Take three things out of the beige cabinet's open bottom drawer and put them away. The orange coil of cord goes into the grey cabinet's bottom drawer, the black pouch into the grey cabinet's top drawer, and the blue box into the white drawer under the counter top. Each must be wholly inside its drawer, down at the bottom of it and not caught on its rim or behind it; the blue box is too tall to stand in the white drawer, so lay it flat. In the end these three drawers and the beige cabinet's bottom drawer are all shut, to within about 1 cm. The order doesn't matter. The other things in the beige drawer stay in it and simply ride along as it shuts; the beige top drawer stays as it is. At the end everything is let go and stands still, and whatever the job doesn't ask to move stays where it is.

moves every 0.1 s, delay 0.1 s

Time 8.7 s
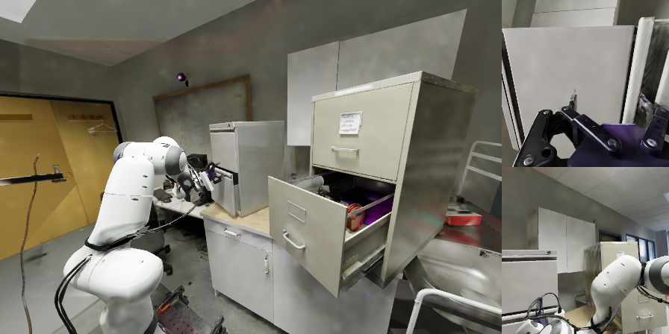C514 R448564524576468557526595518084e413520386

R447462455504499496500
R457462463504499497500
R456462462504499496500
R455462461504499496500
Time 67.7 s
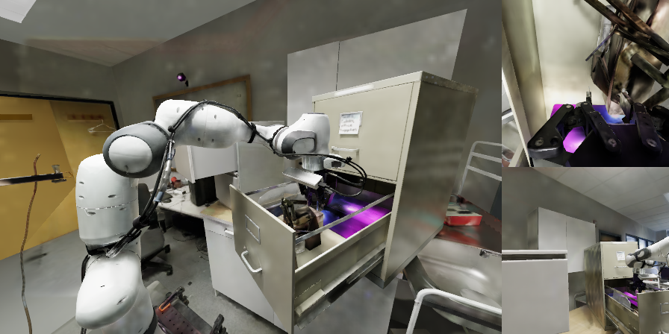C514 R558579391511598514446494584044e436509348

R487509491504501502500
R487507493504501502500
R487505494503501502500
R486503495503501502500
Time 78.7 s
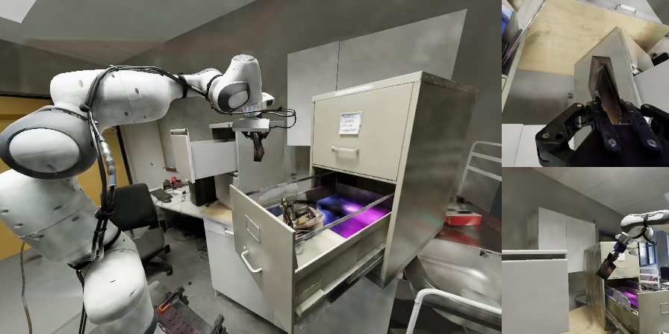C514 R506516441511576564403495524021e406503331

R469479522509491492490
R475482517507492493490
R473482517507492494490
R472481518507491494490
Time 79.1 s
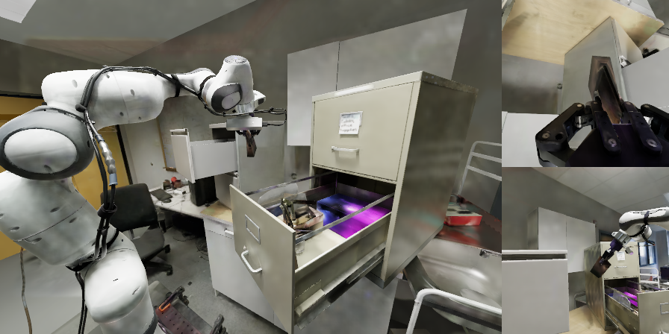C514 R497512448508572569401497515021e404503330

R469479522507490494490
R475483517506492494490
R474482518506492494490
R473480520506491494490
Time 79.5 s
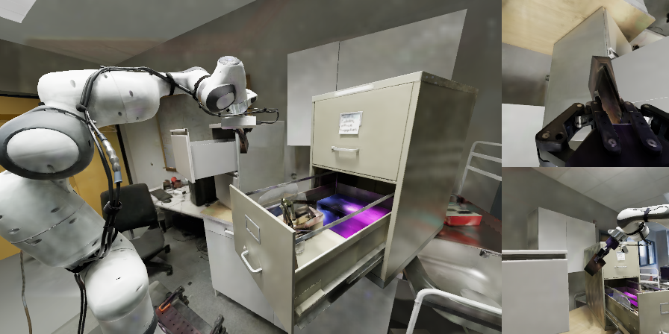C514 R487508456503568573400499505021e403503329

R469478524506489495490
R476479519505491495490
R477478520505491496490
R476477523505490496490
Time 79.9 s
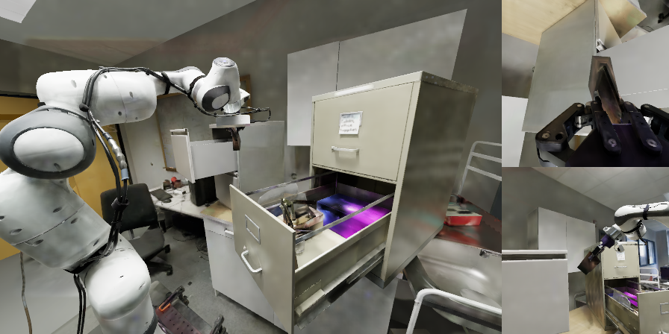C514 R477505462498566575400501496021e403503329

R472476527505488496490
R479480523503490497490
R478480524502490497490
R476479525502488498490
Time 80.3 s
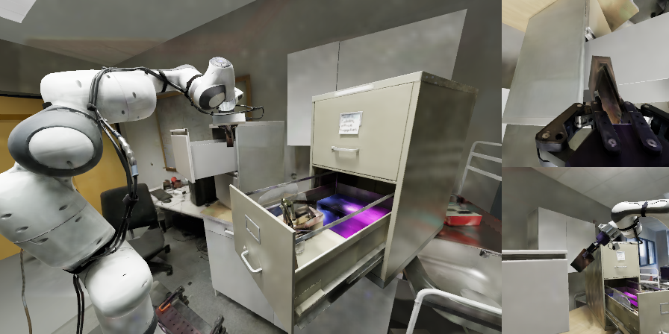C514 R469501468492564577401502488021e404503331

R471477528502487498490
R478480523502489498490
R477480524501488498490
R475479526500487499490
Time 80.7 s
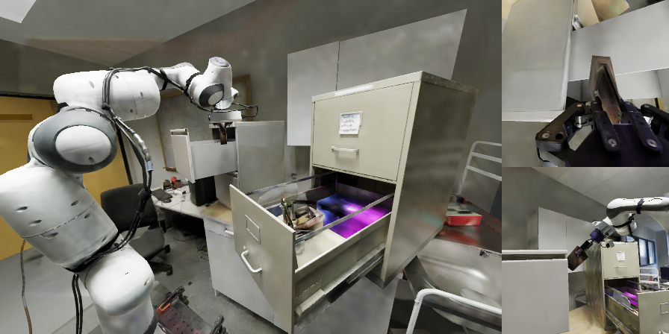C514 R460498475484564575403502478021e407502335

R471477529500486499490
R478479525501489499490
R478479526501488499490
R476479526500487500490
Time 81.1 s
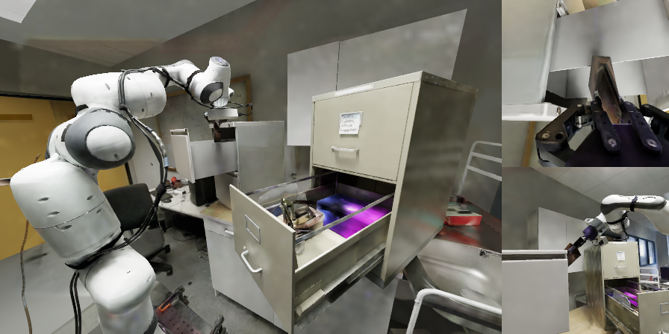C514 R451495482474564572406500466021e411503342

R472477529500486500490
R479479525501489499490
R477484527500489498490
R474487528498489498490
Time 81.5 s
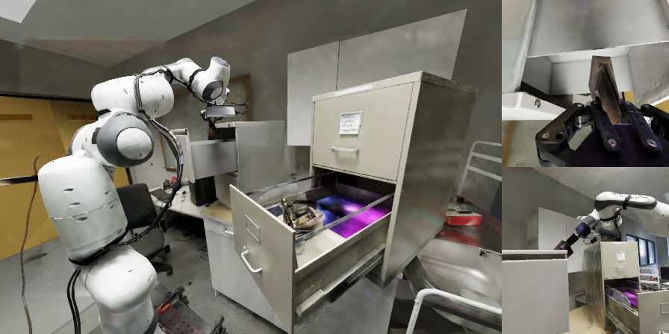C514 R442492489465565567411498455021e415504351

R472489528497489498490
R473498528495492496490
R475508528493495494490
R478512525492497493490
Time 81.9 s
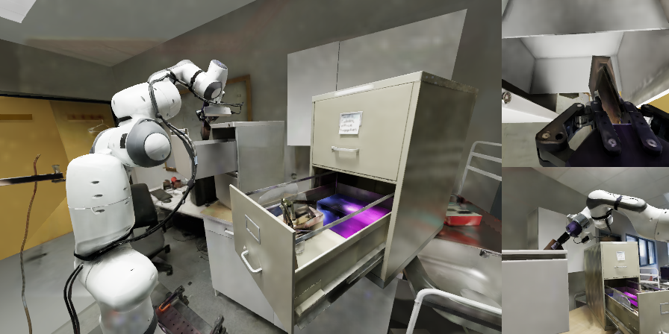C514 R430493497458569559417497444021e419508362

R480519522492499492490
R483524519491501491490
R485528516490501490490
R491518510493502492490
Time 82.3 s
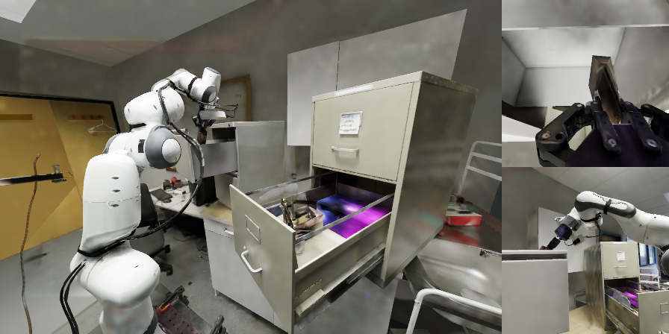C514 R423502502462577551418497442021e419511370

R495520508493502492490
R498525505492502491490
R498532504490502490490
R498537503489502490490
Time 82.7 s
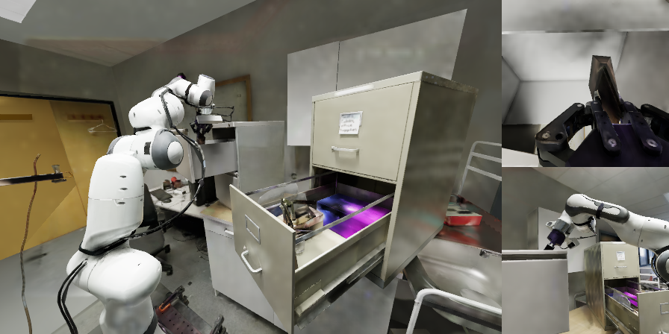C514 R419512505468584543418498442021e418513375

R499539502488502490490
R502541500488502490490
R504528499492502492490
R505527498492502492490
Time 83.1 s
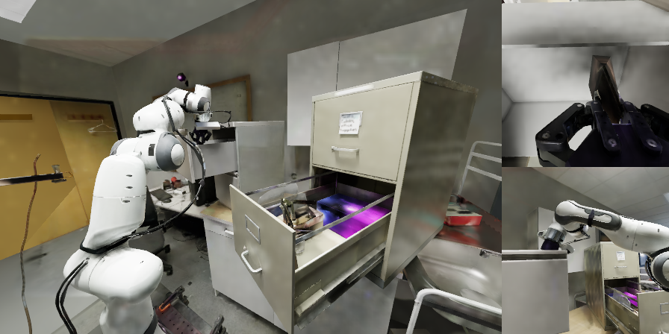C514 R417526506475592531418497442021e417516379

R505527496492502492490
R505527495491502492490
R504523496493502494490
R505519497494502495490
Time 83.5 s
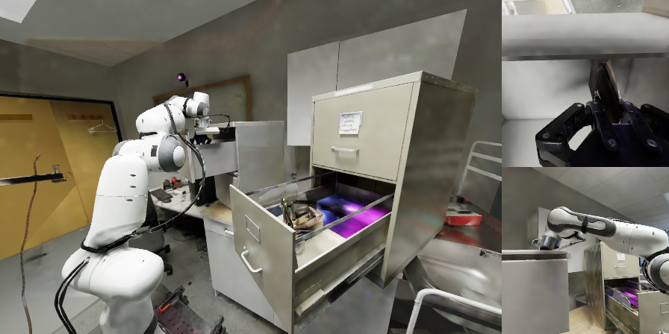C514 R417536505481595522418497443021e416517382

R506515497495502497490
R506511496496502497490
R506506496497502497490
R506504496498502497490
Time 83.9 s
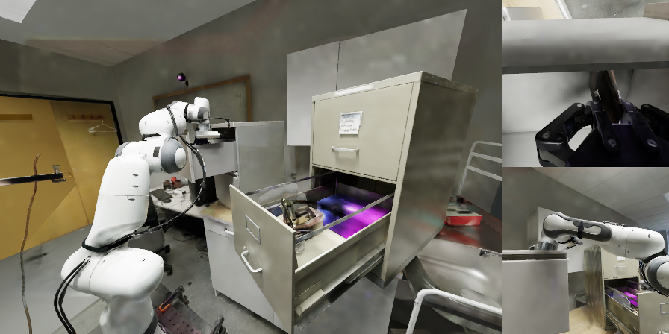C514 R416542505482597517418495443021e416519384

R505503496498501498490
R505503496498501498490
R506504497498501498490
R506505497498501498490
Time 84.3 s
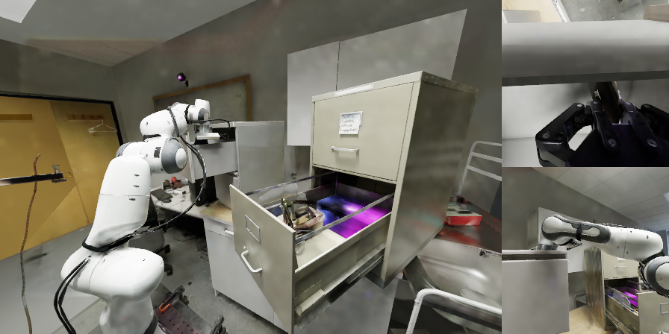C514 R416545505482597515418493443021e416519384

R506503497498501498490
R506500497499501497490
R506497497500501497490
R505495498500502497490
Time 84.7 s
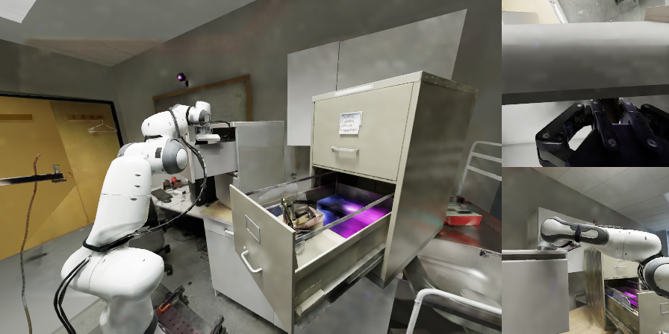C514 R416547505481597513418492443021e416520385

R506495498500502497490
R506495498500502497524
R505495498500501498524
R503495498500501499524
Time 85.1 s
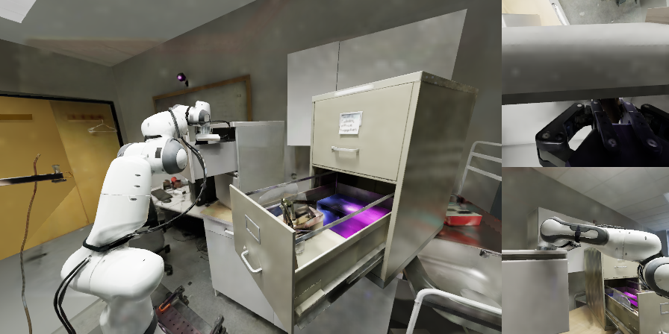C514 R417547505483598513418493444024e416520385

R501495498500500500517
R500498498500500500508
hold
hold
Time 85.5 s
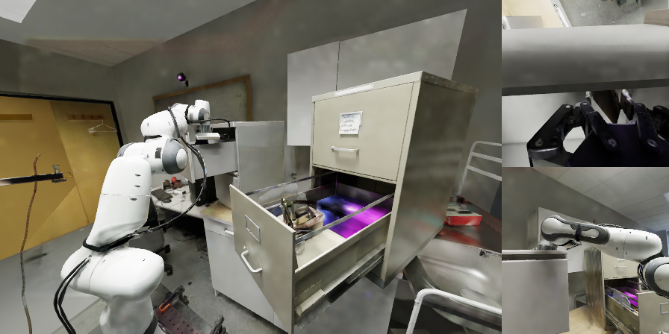C514 R418546504484598513417494444045e416520385

hold
hold
hold
hold
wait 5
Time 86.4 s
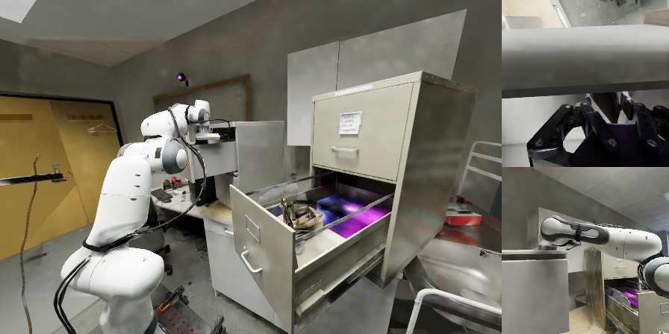C514 R418546504484598513417494444045e416520385

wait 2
R500476502507500499500
R500452504513501499500
R502433502518500499500
R505423498520498499500
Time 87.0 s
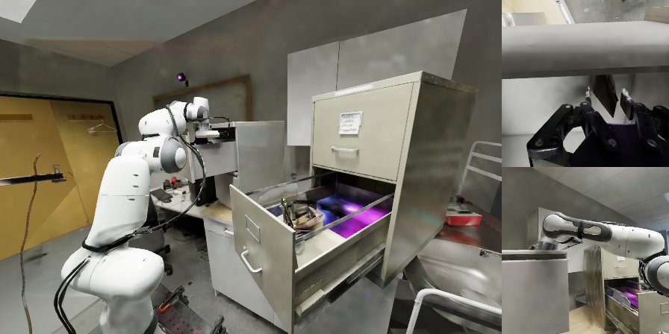C514 R418537505485597521417499444045e415517382

R509421494520495501492
R511423493520493502492
R510428492519492502490
R507432493519492501500
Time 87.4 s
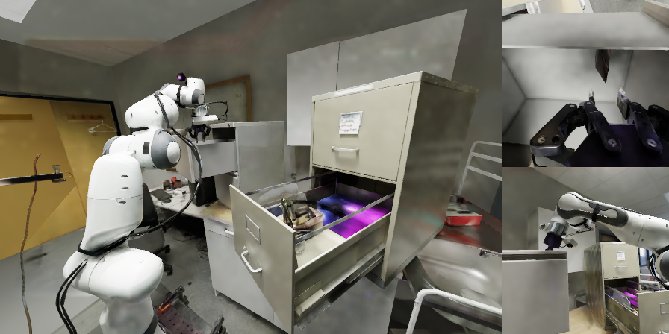C514 R421512501484591539418510443037e415512373

R496439491516495498493
R486445489513497496500
R475456487509500493500
R470465486507503491500
